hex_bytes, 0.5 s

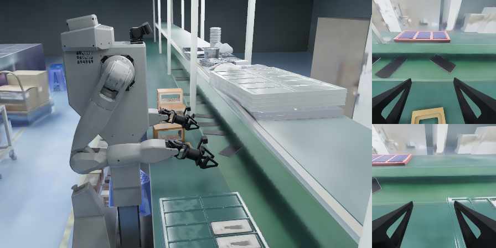R 138 728 1467, 92 37 12, 12 1 -99, 89. L 66 721 1958, 93 35 11, 12 -1 -99, 89. Camera 882, 0 34 94, 100 0 0

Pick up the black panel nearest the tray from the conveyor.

8247F67FB80080080001C83883F9595777A8A50023
